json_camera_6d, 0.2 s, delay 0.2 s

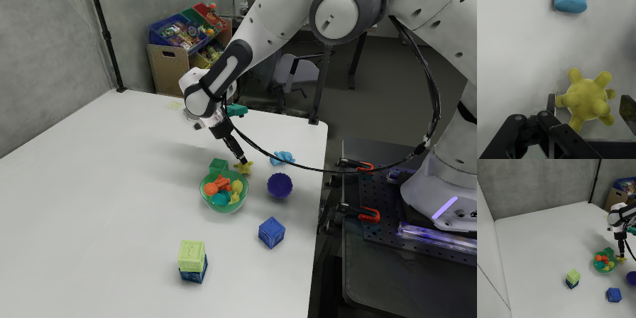R 12 1 928, 50 77 39, 27 29 -92, 68. Camera 663, 0 -76 -65
{"arm": {"position": [0.012, 0.001, 0.928], "rotation": [0.819, -0.570, 0.067, 0.274, 0.285, -0.919], "gripper": 0.068}}

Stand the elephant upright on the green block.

{"arm": {"position": [-0.005, -0.037, 0.911], "rotation": [0.852, -0.513, 0.110, 0.297, 0.298, -0.907], "gripper": 0.068}}
